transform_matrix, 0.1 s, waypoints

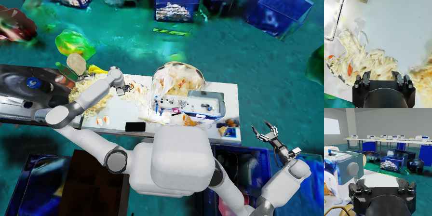R 295 -570 215, 84 47 -26, 49 -87 1, 88. L 486 335 70, 12 5 -99, -37 93 0, 60. Camera 22 18 1155, 32 2 -95, 9 -100 1
right matrix: 0.219 0.491 0.843 0.295 0.138 -0.871 0.471 -0.570 0.966 0.014 -0.258 0.215; gripper: 0.088
left matrix: -0.922 -0.369 0.119 0.486 -0.366 0.930 0.045 0.335 -0.127 -0.002 -0.992 0.070; gripper: 0.060

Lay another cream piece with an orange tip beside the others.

left matrix: -0.922 -0.377 0.083 0.566 -0.375 0.926 0.037 0.298 -0.091 0.003 -0.996 0.074; gripper: 0.064
